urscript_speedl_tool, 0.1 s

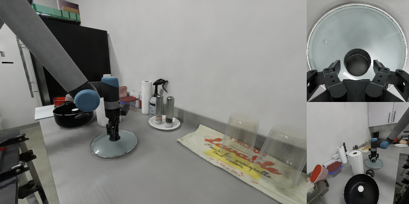R -200 380 593, 0 100 0, -2 0 -100, 65. Camera 438, 1 31 95, 100 -3 0

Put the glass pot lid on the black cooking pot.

speedl(in_tool([0.000, 0.000, 0.000, 0.00, 0.00, 0.00]), a=5)
rq_move(73)
